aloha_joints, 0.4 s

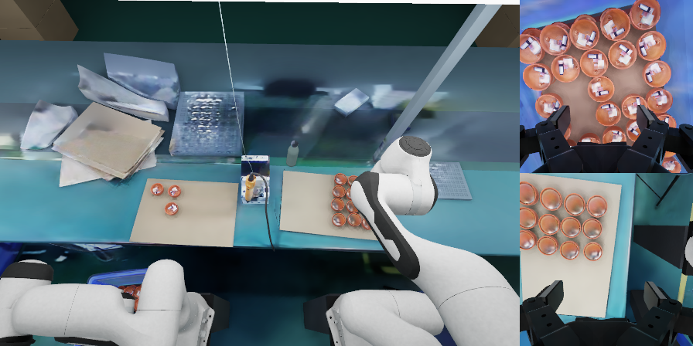R joints -1 -40 -1 -154 0 113 44, 325 -306 304, -2 2 -100, -100 0 2, 85. L joints 90 62 -2 -140 -6 201 57, -3 635 -219, -1 -1 -100, -12 -99 2, 72. Camera -13 33 1141, 47 1 -88, 1 -100 0
[1.575, 1.083, -0.028, -2.442, -0.102, 3.510, 0.991, 0.85, -0.009, -0.698, -0.016, -2.694, 0.002, 1.970, 0.769, 1.00]

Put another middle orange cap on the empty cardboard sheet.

[1.632, 1.291, -0.047, -2.246, -0.115, 3.537, 0.940, 0.85, -0.009, -0.698, -0.016, -2.694, 0.002, 1.970, 0.769, 1.00]
